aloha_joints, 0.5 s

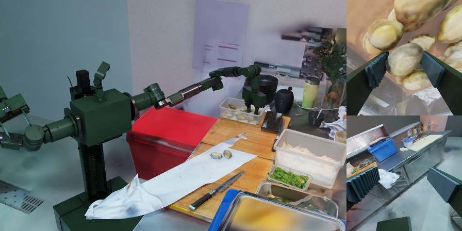R joints 142 32 -52 -119 126 90 62, 262 -470 326, 92 -1 -38, -13 -95 -28, 86. L joints -47 18 28 -78 -99 110 96, 498 751 75, 0 0 -100, -99 17 0, 55. Torso joints 467. Base. Head 48 29. Camera 1639 -789 1067, -68 56 -47, 64 77 0
[-0.828, 0.311, 0.481, -1.359, -1.732, 1.925, 1.671, 0.64, 2.482, 0.566, -0.914, -2.080, 2.193, 1.579, 1.088, 1.00, 0.467, 0.000, 0.000, 0.000, 0.837, 0.501]

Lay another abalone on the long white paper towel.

[-0.874, 0.364, 0.477, -1.281, -1.747, 1.992, 1.693, 0.57, 2.482, 0.566, -0.914, -2.080, 2.193, 1.579, 1.088, 1.00, 0.467, 0.000, 0.000, 0.000, 0.835, 0.499]
